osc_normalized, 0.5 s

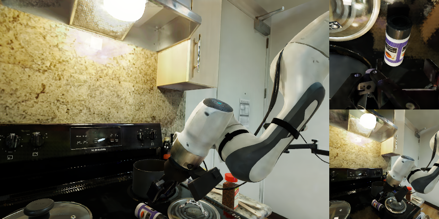R 591 57 151, 51 -15 -85, 19 98 -5, 65. Camera 344 513 418, 47 -88 1, -88 -47 5

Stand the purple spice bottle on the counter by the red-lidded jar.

[-0.013, 0.020, -0.017, -0.011, -0.030, -0.005, -0.48]
